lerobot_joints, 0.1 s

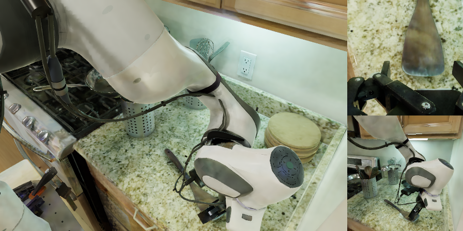R joints -28 27 -18 -120 34 129 35, 408 -334 59, 8 34 -94, 97 -25 -1, 88. Camera 77 -473 706, 55 50 -67, 67 -74 0
{"j1.pos": -27.6, "j2.pos": 26.7, "j3.pos": -18.1, "j4.pos": -120.2, "j5.pos": 33.7, "j6.pos": 128.9, "j7.pos": 34.7, "grip.pos": 100}

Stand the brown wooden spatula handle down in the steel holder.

{"j1.pos": -27.7, "j2.pos": 27.0, "j3.pos": -17.9, "j4.pos": -119.9, "j5.pos": 34.9, "j6.pos": 129.6, "j7.pos": 35.1, "grip.pos": 100}
